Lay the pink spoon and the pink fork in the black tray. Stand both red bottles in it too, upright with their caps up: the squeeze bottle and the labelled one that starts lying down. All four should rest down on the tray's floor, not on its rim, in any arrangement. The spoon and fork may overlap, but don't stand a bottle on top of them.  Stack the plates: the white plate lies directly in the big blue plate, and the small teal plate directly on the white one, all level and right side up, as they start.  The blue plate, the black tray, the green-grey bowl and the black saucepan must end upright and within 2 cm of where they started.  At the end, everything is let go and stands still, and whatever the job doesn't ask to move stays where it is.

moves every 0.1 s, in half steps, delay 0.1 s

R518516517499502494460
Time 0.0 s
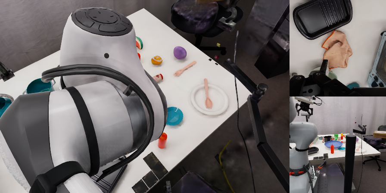C556 R454622296467594495426471439087e544558200

R535532533499506489460
R553546550500508484460
R562552560499510482460
R564554561499510482460
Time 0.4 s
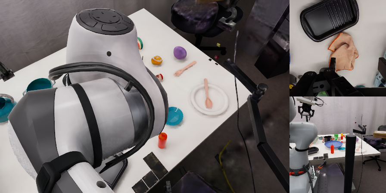C556 R461628301474596495422476442053e542557202

R563554563501510483469
R561552564504510483478
R560550566504510483487
R560550566504508483500
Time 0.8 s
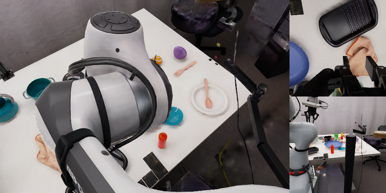C556 R470636309482598496417483447026e537555206

R560550566502508481500
R562550567502510481500
R562550567502510481500
R560548569504510483500
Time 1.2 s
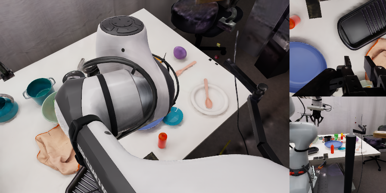C556 R479644317491600497414491451026e533553211

R560548569504510483500
R560548569505510481500
R560548569505512481500
R560548569505512481500
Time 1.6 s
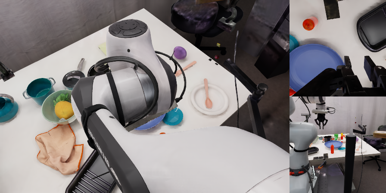C556 R487651325498600499411498454026e529552217

R560548569505512481500
R560548569505512481500
R560548569505514481500
R560548569505514481500
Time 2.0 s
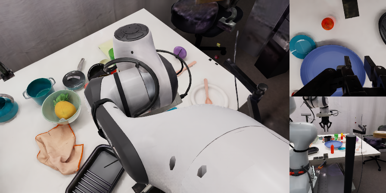C556 R496658333507600500409507458026e524551225

R562548570505512481500
R562548570505512481500
R562548570507512482500
R562548570507512482500
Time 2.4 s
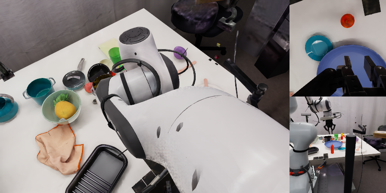C556 R505666341516599501408516463026e520552234

R563550568507512482500
R563550568507512482500
R562550570507512482500
R562550570508512481500
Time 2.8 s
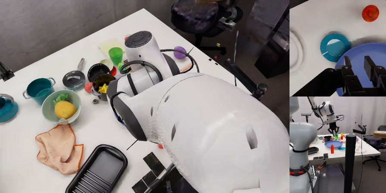C556 R514673349525597502408524469026e517554244

R564550571508510481500
R564550571508510481500
R564550571509510482500
R564550571509510482500
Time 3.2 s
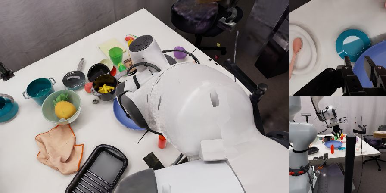C556 R523681358533594503409533474026e514557254

R565550570509510482500
R563550568509510482500
R564550571509510482500
R559548567509510482500
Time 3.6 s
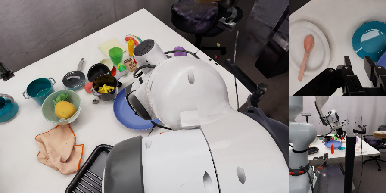C556 R532688366541591505411541479026e511563263

R553542562510508485500
R546536555508506486500
R533524542507504491500
R528516535506504492500
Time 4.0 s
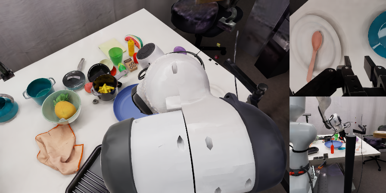C556 R538694372547588505414547483026e508568271

R523512532506504492500
R523510529507502495500
R523510526507502495500
R523512523505502494500
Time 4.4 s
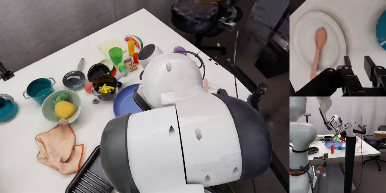C556 R541696375550587506415550485026e507571275

R521510522505502494500
R520510523505502494500
R518510522507502495500
R515506520505502497500
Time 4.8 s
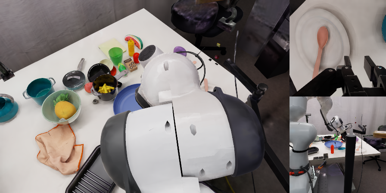C556 R543698377552585506416552487026e507572277

R512504514
R508500512
R507500511
R507498508
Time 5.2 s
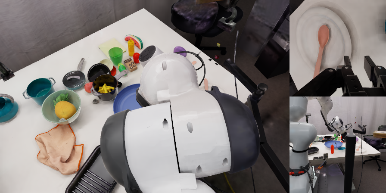C556 R543698378552585506416552487026e507573277

R507500508
R505500507
R503500505
hold
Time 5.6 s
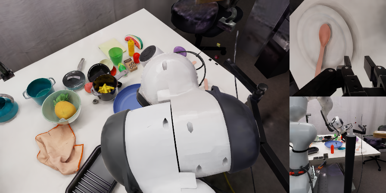C556 R544698379552585507416553488026e507574278

hold
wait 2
R514520501
R529542505
R542560508
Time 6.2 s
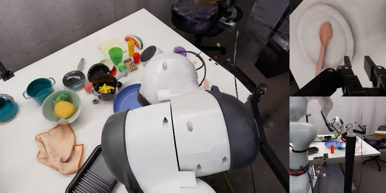C556 R546701379552585508416553488026e507576280

R548570510
R544564512
R537552514
R527536514
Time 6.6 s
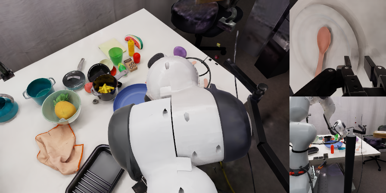C556 R553711380552585507416553488026e508580284

R521522512
R517514508
R515510507
R510506503
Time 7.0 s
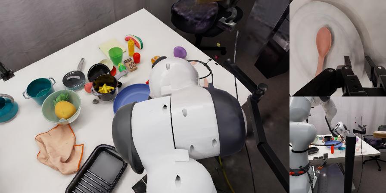C556 R555713381552585508416553489026e509583286

R506506502
R503506500
R503506500
R503508500497498500474
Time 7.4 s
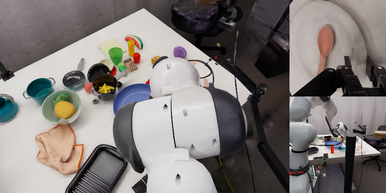C556 R556713381553585508416553489025e509583287

R503508500497498500474
R503508500497498500477
R502504501499498502485
R500504497499498502485
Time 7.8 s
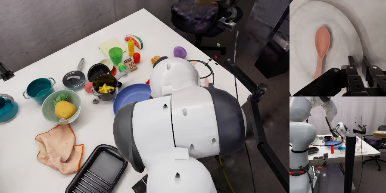C556 R557713382553585508416553489015e509583287

R500504497499498502485
R498492496500498497490
R498480496499500494490
R498462496500500490490
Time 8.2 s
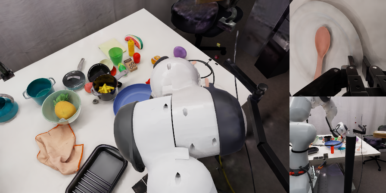C556 R557713382553585508416553488015e508583287

R498444496501500486490
R497426495502500481490
R497410490502504478490
R496422486504506483490
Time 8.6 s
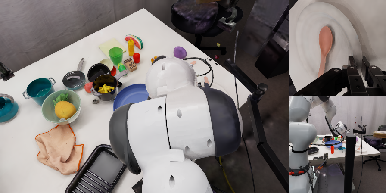C556 R557708383558581510420559485012e506582286

R497440485503508490488
R499458482502508494488
R502470478502508494488
R502474478501508496490
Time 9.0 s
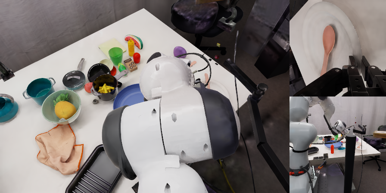C556 R557704384560579511422561486012e505581284

R500474477501508496490
R497476482501506496490
R496480486
R497488490
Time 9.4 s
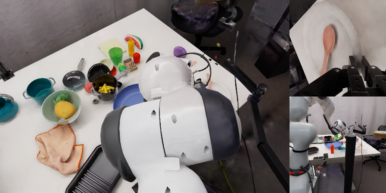C556 R557701382562578509423563489012e504579283

R499496494
hold
R503504502
R502504504
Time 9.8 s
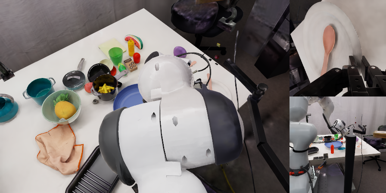C556 R557700381563578509423563489012e504578281

R501504506
R501504506
R501504506
R501504506
R501504506
R501504506
R477500500
R457498494498498499490
R430494485
R412490476497498498490
R404486467
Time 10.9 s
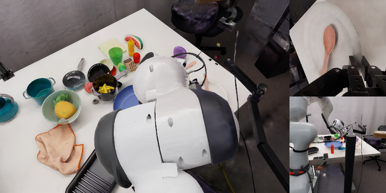C556 R549700381563577510424564487011e501578280

R403480461497498498490
R406478458
R410476456498498499490
R410476456
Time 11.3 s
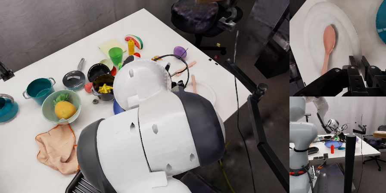C556 R532699377565576511426565485011e495576277

R410478456500500497490
R410478456501500498490
R410480459502498497490
R410482459
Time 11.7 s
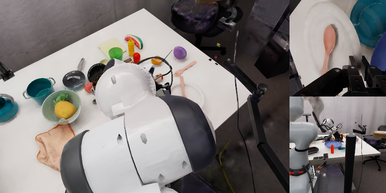C556 R520697374566574512427567485011e492575273

R412482460502498497490
R412482463
R411482465501498498490
R410484472501498498490
